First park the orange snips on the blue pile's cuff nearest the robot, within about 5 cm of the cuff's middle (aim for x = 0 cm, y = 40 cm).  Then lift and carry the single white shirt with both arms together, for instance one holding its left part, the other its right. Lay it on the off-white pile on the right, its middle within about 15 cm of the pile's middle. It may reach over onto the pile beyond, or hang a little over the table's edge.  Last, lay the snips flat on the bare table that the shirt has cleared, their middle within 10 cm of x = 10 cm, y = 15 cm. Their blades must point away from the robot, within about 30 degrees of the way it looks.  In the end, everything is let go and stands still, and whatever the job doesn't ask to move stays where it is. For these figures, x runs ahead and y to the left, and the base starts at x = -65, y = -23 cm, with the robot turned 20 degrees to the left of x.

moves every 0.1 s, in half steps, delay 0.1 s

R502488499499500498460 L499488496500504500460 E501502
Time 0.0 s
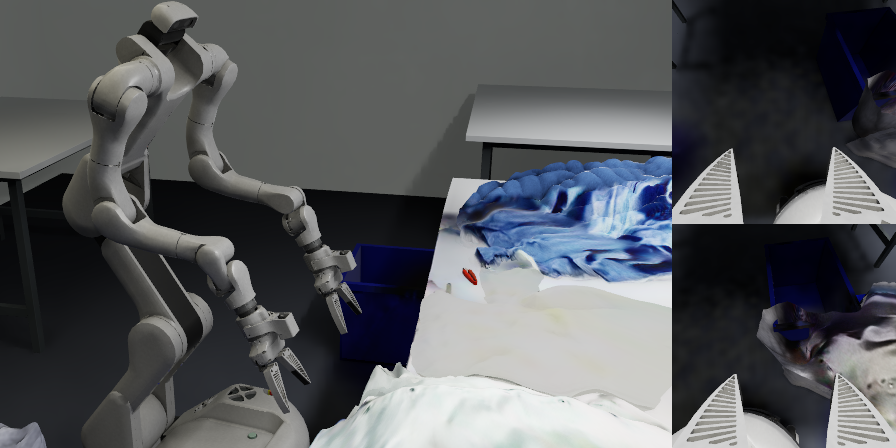C519 R476761667546587486467502406119e368654713 L511763770544589485466501406119e408654820 E500539

R506476498499502496460 L498478494500510500460
R504472499498502494460 L496474495501512502460
R501474497496502495473 L496474499503512501467
R501474496497502497481 L496472495503512501475
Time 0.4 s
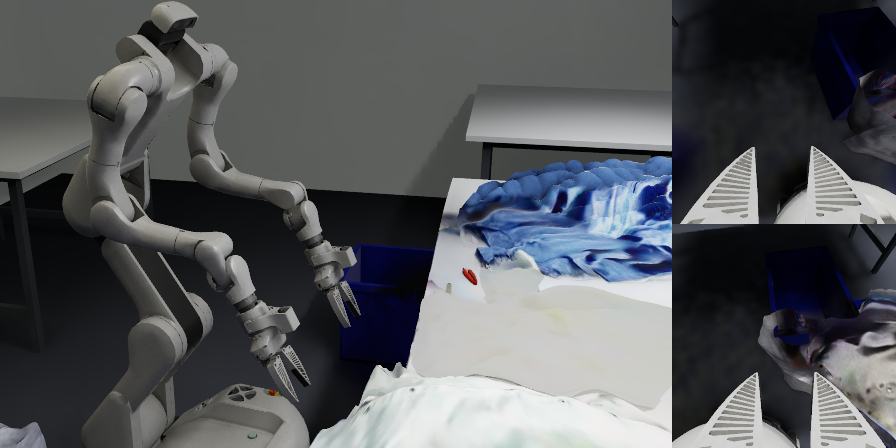C519 R477757666549586484466502406059e367654714 L510759768542589482460500408057e409654822 E500539

R503472497498502494500 L499472496503512501494
R501480497 L500482500500508500500
R499482496497502497500 L502480499500508500500
R502476495497504497500 L499476496501512502500
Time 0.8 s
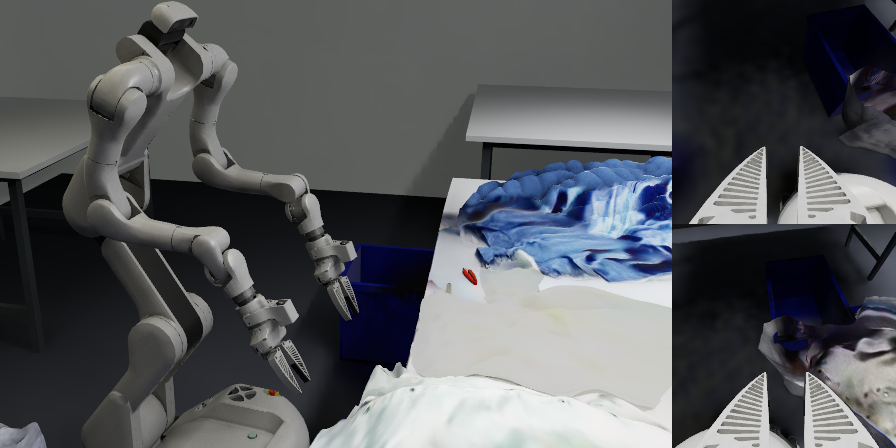C519 R478752666552584483465502406047e365653716 L510755767541589479454500411040e411653826 E500539

R501472496497504497500 L496472495503512501500
R503472497497502497500 L501470496502512499500
R501474497496502495500 L499470492500512500500
R501474497 L500470494500512500500
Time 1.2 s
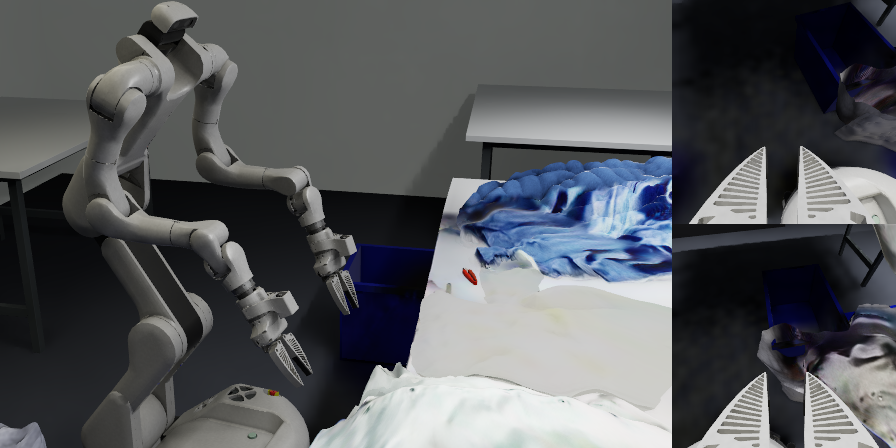C519 R480746665554582480463501407047e364653718 L509750766538589477447501415040e413652829 E500539

R502480499499502496500 L498478494500508500500
R502480499499502496500 L498480494501508502500
R502476499497502497500 L497476491501512502500
R505470496496502495500 L499470492501512502500
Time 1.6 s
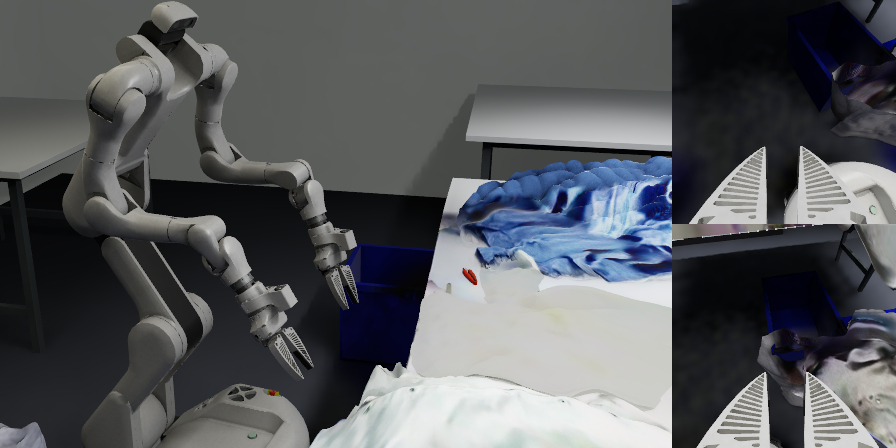C519 R480741664556580478462501408047e362652719 L509745765536590475441501419040e417651833 E500539

R504472501496502495500 L500470494501512502500
R504474501496502495500 L499470492501512502500
R506472500 L500470494502512499500
R504478499499500496500 L501476496502510499500
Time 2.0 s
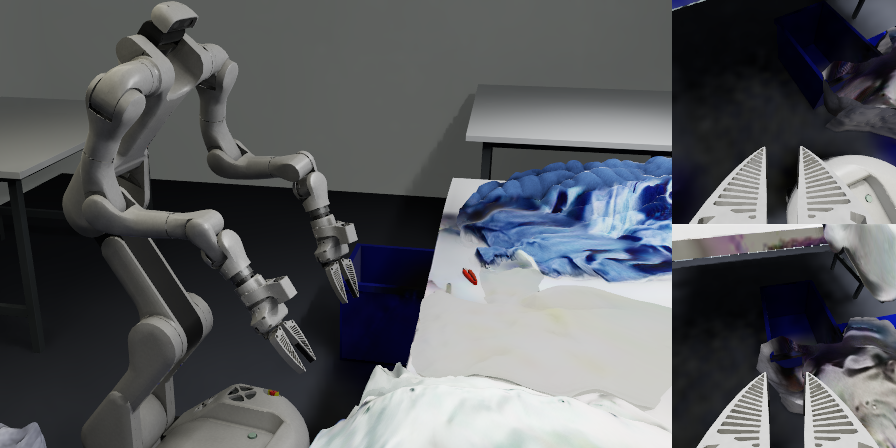C519 R482736664558578476461501408047e361651721 L509740763533590473435501424040e422649836 E500539

R502478499499502496500 L498478494503508501500
R502474499496502495500 L497474492503510503500
R506470498496502495500 L498470490501510504500
R506472500496502495500 L501470496503510503500
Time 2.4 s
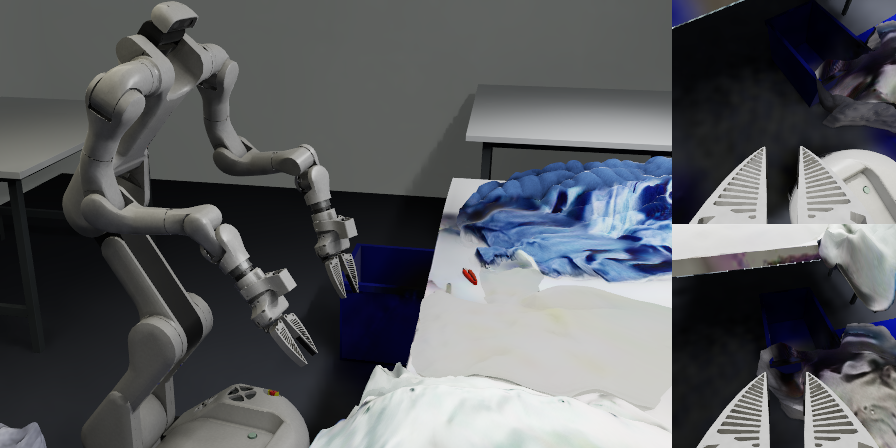C519 R483731663560575474459501409047e360651722 L508735762530591471430501429040e427646839 E500539

R506472498496502495500 L502470499508510504500
R504470501498502494500 L509466507511510502500e608422552
R504474499 L514468514511510500500e592430537
R504474499497502497500 L516464515511510500500e584434527
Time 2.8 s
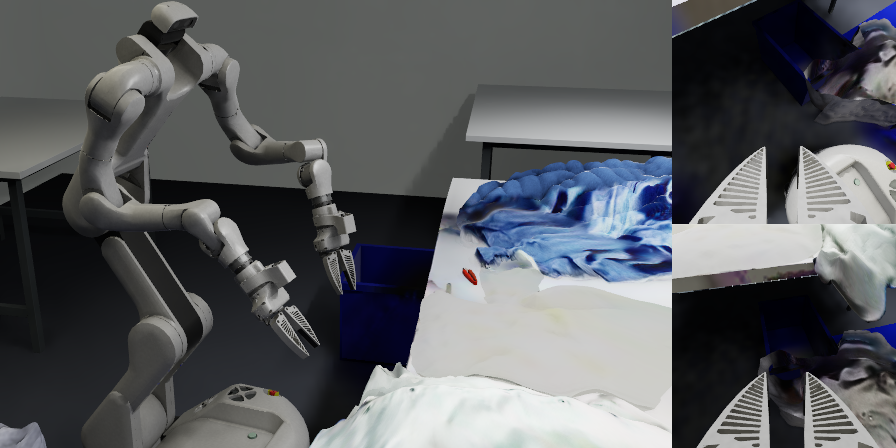C519 R484725662563573472458501409047e358650723 L505731758525592470425499434040e439638847 E500539

R504474499496502495500 L522464513510508498500
R504472501498502494500e486498497 L518466504508508499500
R506472498496502495500e488500496 L511470500507508502500e562450501
R507470502496500495500 L513470502507508502500
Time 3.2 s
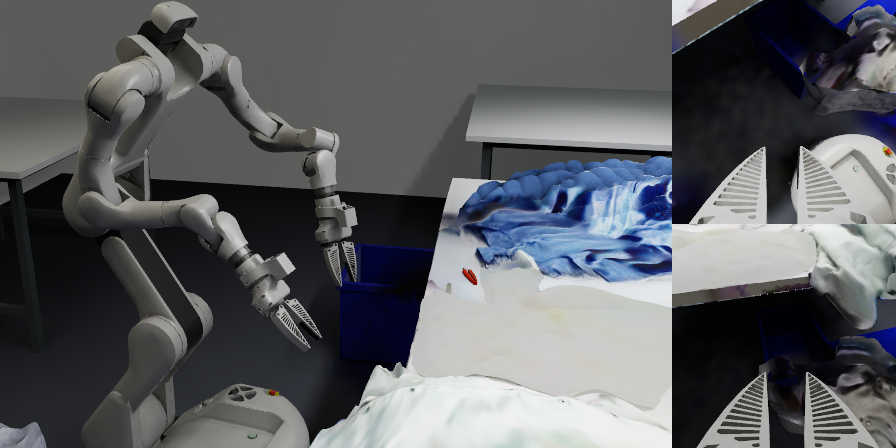C519 R485720661564570469456500410047e357650724 L505725758521594473421501439040e453628849 E500539

R507470502498502494500 L522466503506506500500
R504476501 L513474500507506502500e547458494
R504478501499502496500 L511474500507506502500e550454490
R504474501499502496500 L518466498507506502500
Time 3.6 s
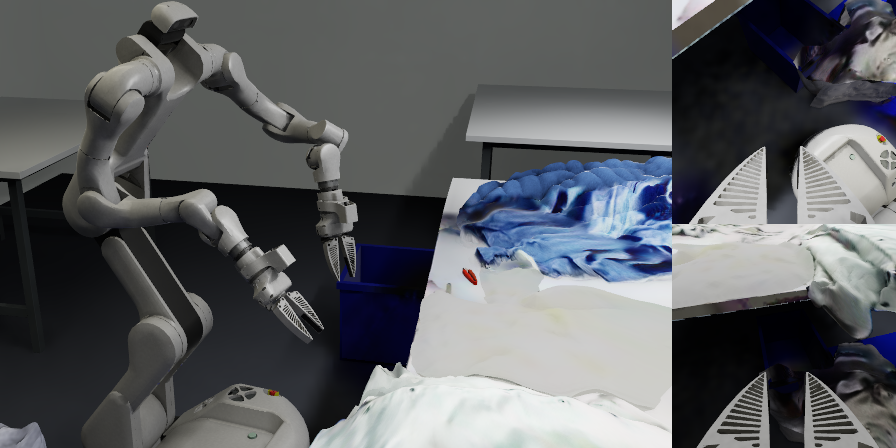C519 R487714661566567467455500411047e356649725 L504720758517596476417501444040e463620848 E500539

R504472501496502495500 L518464498509506501500
R506472498496502495500 L516464496509506501500
R506472498496502495500e490500495 L518464496507506502500
R506470498e492500495 L516464496507508502500
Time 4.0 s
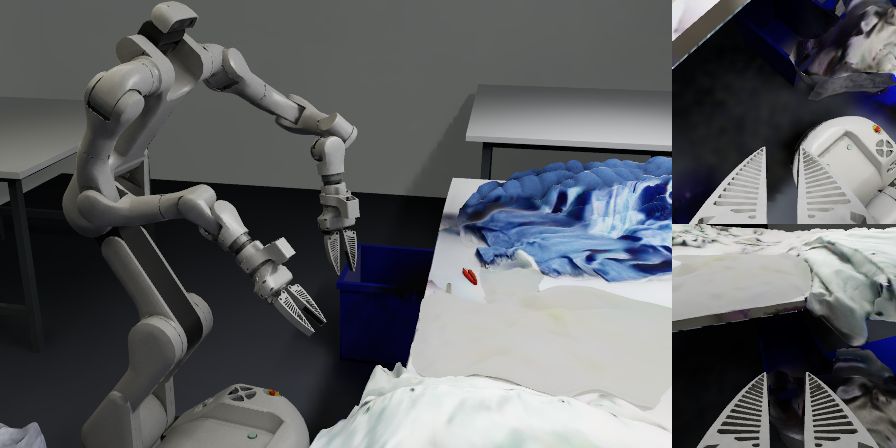C519 R488709660568564465454500411047e356649726 L504715757513597481415501448040e472612844 E500539

R507470502498500494500 L516464496509508501500
R507470502498500494500 L517462494509506501500
R507470502498502494500 L519460493507506502500
R506470500498502494500 L516462490507508502500
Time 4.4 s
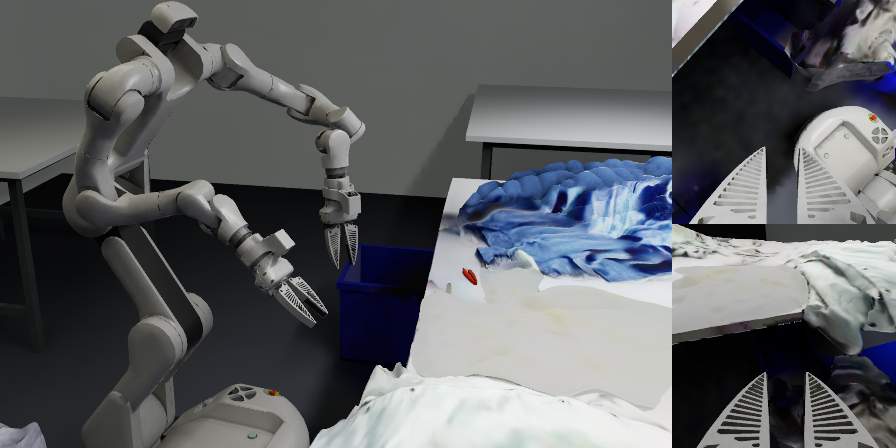C519 R489704659569562463453500412047e355649725 L504711756509599486412501452040e479604839 E500539

R506470500498502494500 L514462491507508502500
R506472498496502495500 L515462488507506502500
R506472498496502495500 L515462488507506502500
R506470498498502494500 L513462489507508502500
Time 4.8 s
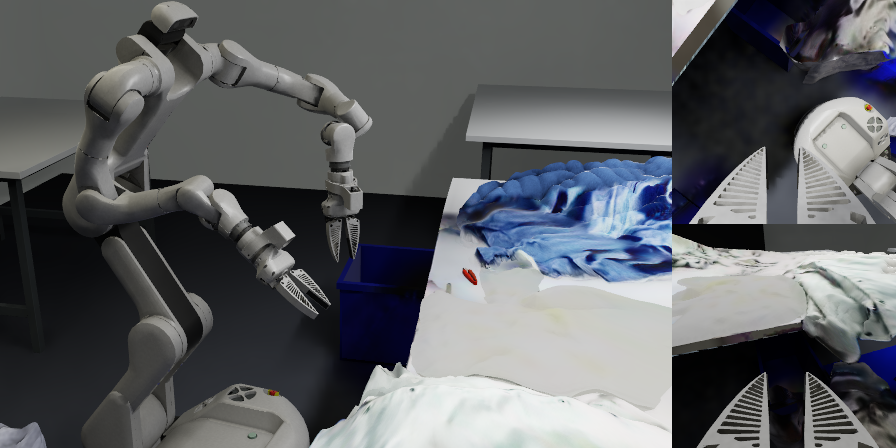C519 R490698659571559461452500412047e354648726 L504705755505599491410501457040e486595833 E500539

R506468498498502494500 L510460488507508502500
R506470498496502495500 L510460488507508502500
R506470498496502495500e494500494 L510462488507508502500
R506470498498502494500e495502493 L508462487507508502500
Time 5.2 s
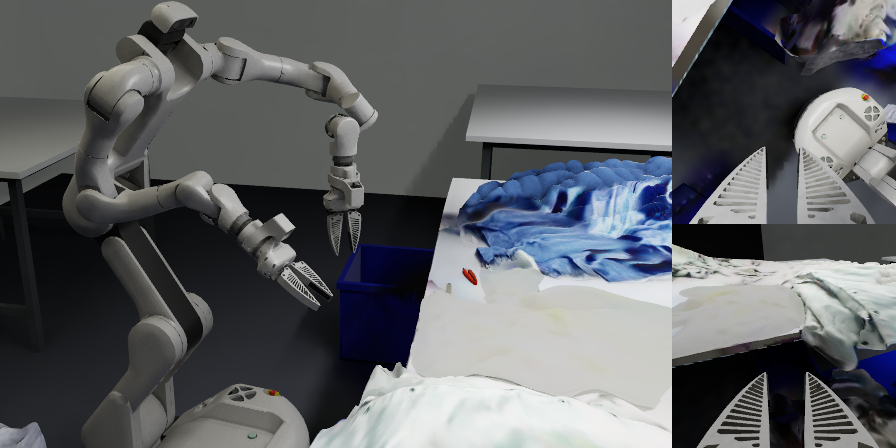C519 R492691658573555458450500413047e354648727 L504699754501600498407500462040e491583825 E500539

R505482502 L509474488e511454471
R504492505 L507486491
R502498506 L509494495
R502500506 L504498499
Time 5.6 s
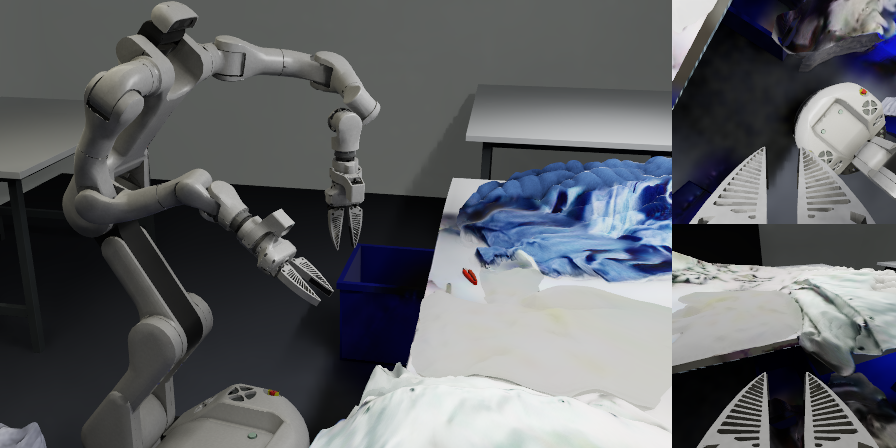C519 R492689657573553457450500414047e354648726 L505695753500600500406501465040e493576819 E500539

R501500508 L502500499
R500500506
R499500504
hold
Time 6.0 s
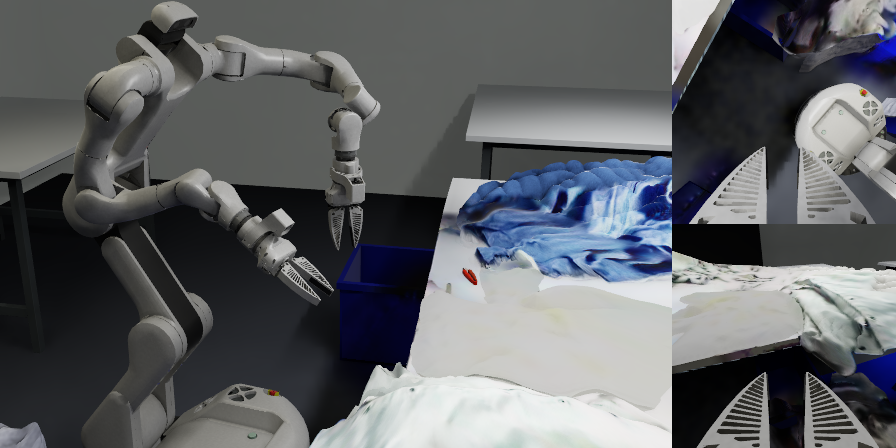C519 R492689658573553458450501414047e354648726 L505695753501600500406501465040e494576819 E500539

hold
B504503499
B508506497
B512509496
B515511495
B517513496
B518513495
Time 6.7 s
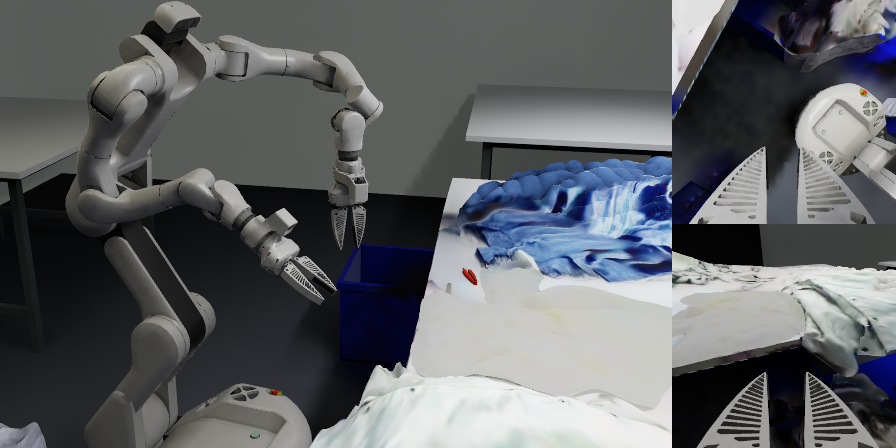C519 R494688659573553458450501414047e356648727 L508695753501600500406501465040e496576820 E500539

B518513495
B518513494
B518513494
B518513494
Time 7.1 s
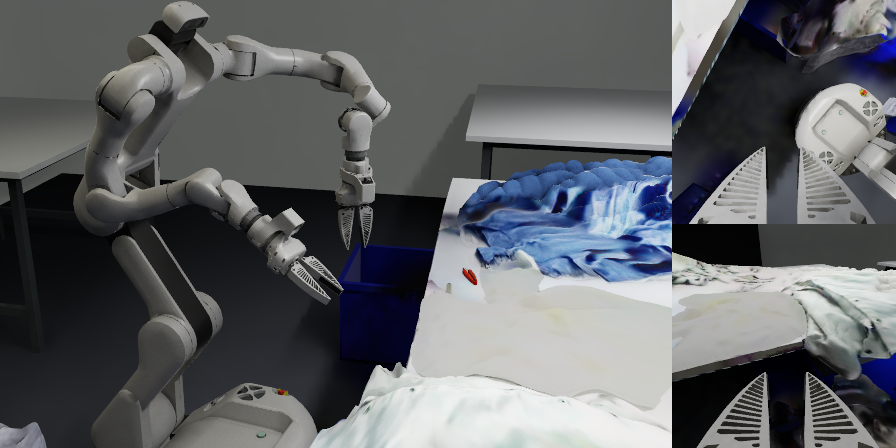C519 R498688659573553457449501414047e360648728 L512695753501600500406501466040e502576820 E500539

B518514494
B518514494
B518514495
B518514495
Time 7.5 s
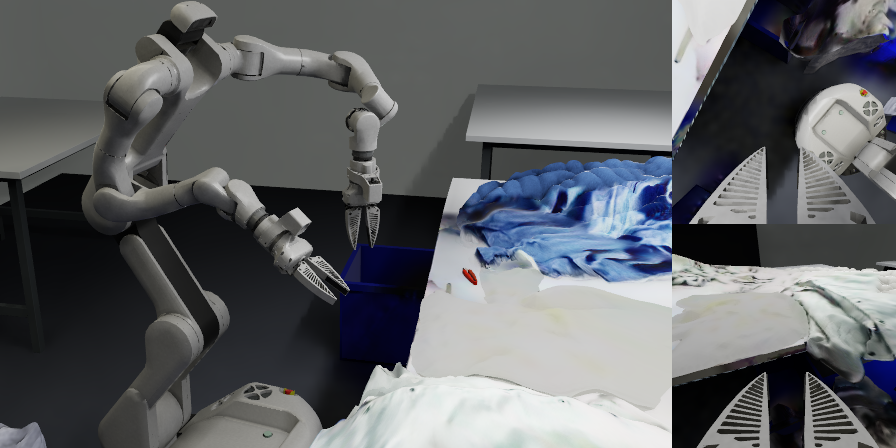C519 R501688659572553456448501415047e364648730 L516695753501600500405501467040e507576820 E500539

B518513494
B518513494
B518513494
B518513494
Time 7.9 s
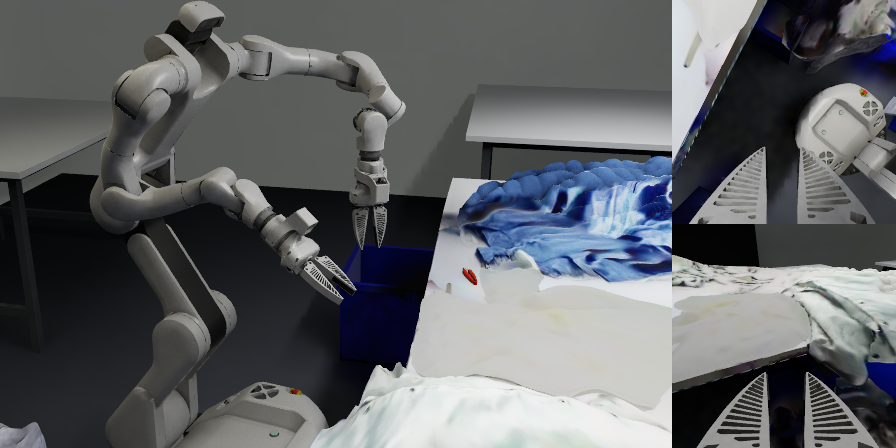C519 R505688659572553455447501415047e369648732 L522695753501600500405501469040e513576820 E500539

B518513494
B518514495
B518514495
B518514494
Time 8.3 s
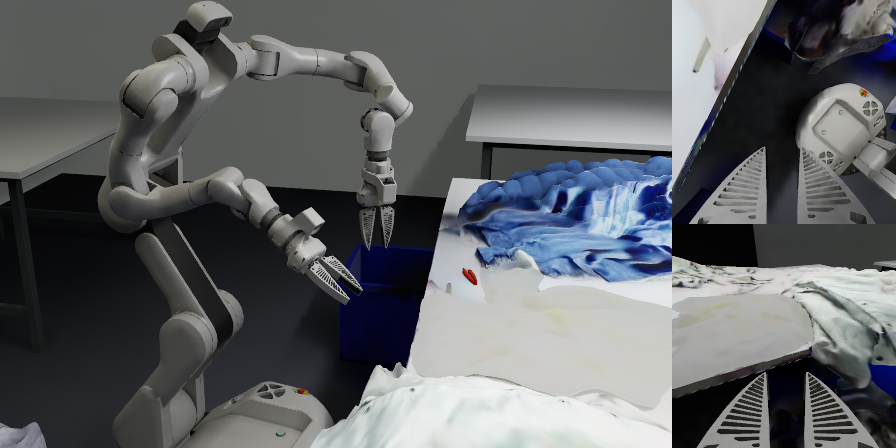C519 R509688659571553454446501416047e374648733 L527695753501600500405501470040e518576820 E500539

B518514494
B518513494
B518513494
B518513494
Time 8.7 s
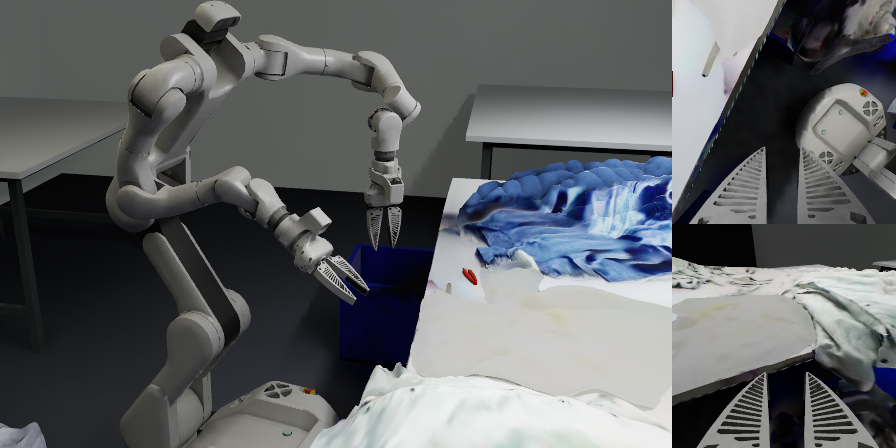C519 R513688659571553453445501417047e378648735 L532695752501600500404501471040e524576819 E500539

B518513495
B518513495
B518514495
B518514494
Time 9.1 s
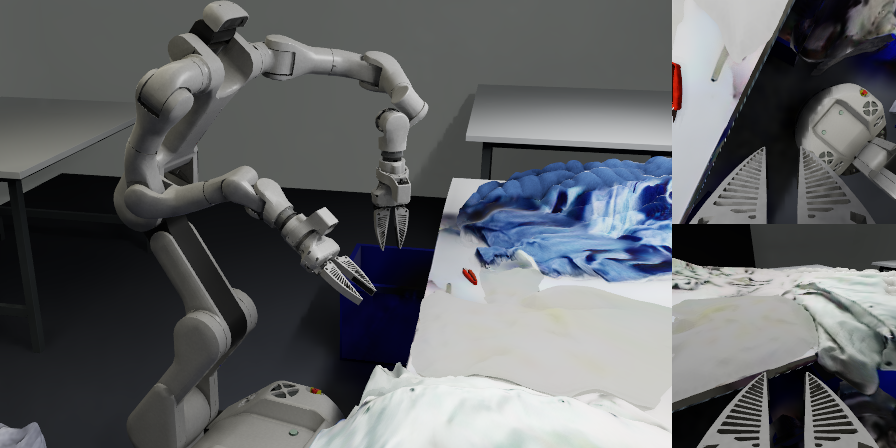C519 R517688658570553453444501417047e383648736 L536695752501600500404501472040e530576819 E500539

B518514494
B518514494
B518513494
B518513494
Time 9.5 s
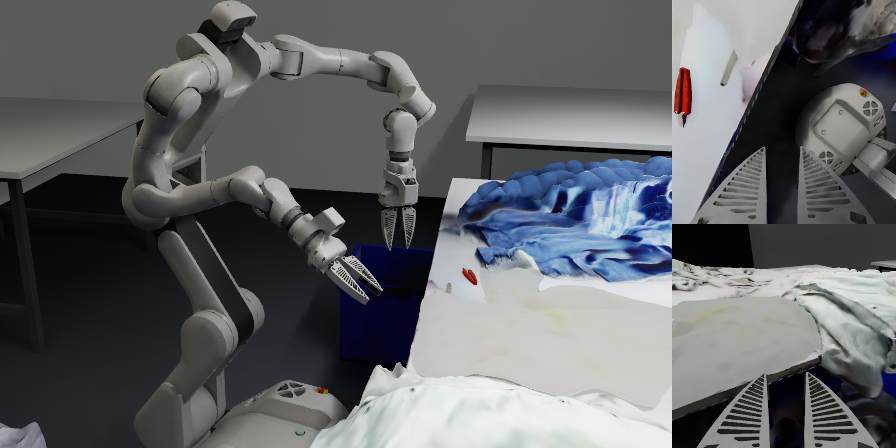C519 R520688658570553452443501418047e387648737 L541695752501600500404501473040e535576819 E500539

B518513495
B518513495
B518514495
B518514494
